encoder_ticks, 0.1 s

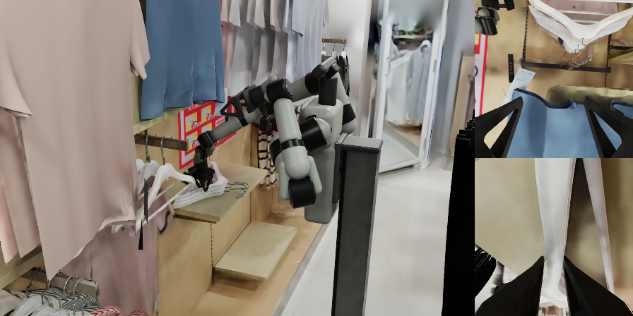R joints -64 5 -82 -44 17 51 -50, 525 -128 57, -1 -16 -99, 94 -34 5, 27. L joints 27 70 125 -142 31 -60 -88, 246 222 521, 90 -2 -43, -1 100 -8, 89. Camera -392 1670 929, 37 -87 -34, -92 -39 0
1321,2100,1111,1543,2240,2626,1482,27,2357,2840,3476,428,2401,1368,1042,89

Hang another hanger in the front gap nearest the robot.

1321,2103,1112,1539,2243,2629,1495,0,2357,2840,3476,428,2401,1368,1042,89
